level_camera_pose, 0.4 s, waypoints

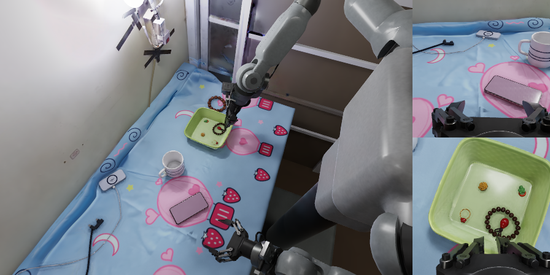R 90 900 617, -20 98 2, 7 0 100, 20. L 26 851 161, -71 57 42, 51 0 86, 89. Camera 979, 0 85 52, 100 -1 0
R522725404480598502507500600020 L506713290429557542551500586089

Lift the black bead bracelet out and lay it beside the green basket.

R516741404480598502507500600020
